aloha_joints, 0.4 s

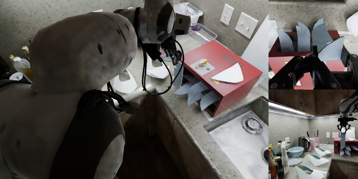R joints 9 -1 -29 -114 -11 125 45, 560 -237 331, 14 -21 -97, 85 52 1, 44. Camera -11 -174 862, 60 13 -79, 8 -99 -10
[0.159, -0.011, -0.509, -1.992, -0.187, 2.189, 0.790, 0.51]

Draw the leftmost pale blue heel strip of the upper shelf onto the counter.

[0.159, -0.011, -0.509, -1.992, -0.187, 2.189, 0.790, 0.06]
